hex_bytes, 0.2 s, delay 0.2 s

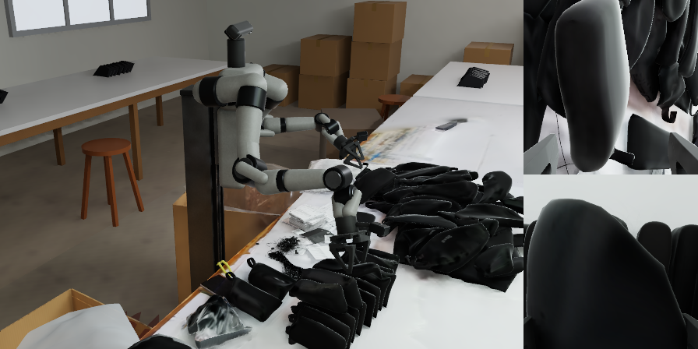R 242 728 1289, 16 89 -42, -55 -27 -79, 74. L 390 710 2091, 59 47 -66, -5 -79 -61, 58. Base. Camera 861, 0 34 94, 100 0 0

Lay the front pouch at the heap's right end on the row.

7E37E084081B7FB7FE9BE7F87D382E7FB8067F556A800800800
